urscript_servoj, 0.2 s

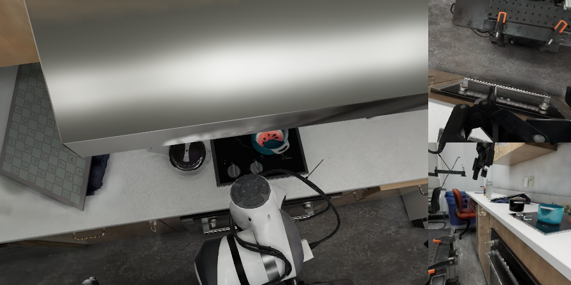R joints 1 -25 5 -140 -5 99 -4, 336 8 195, -26 -15 -95, -20 97 -10, 88. Camera 333 131 1084, 31 -4 -95, -15 -99 -1
servoj([0.0190, -0.4363, 0.0872, -2.4422, -0.0958, 1.7305, -0.0666])
rq_move(1)

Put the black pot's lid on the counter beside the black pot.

servoj([0.0207, -0.3600, 0.1016, -2.4144, -0.0692, 1.8068, 0.0024])
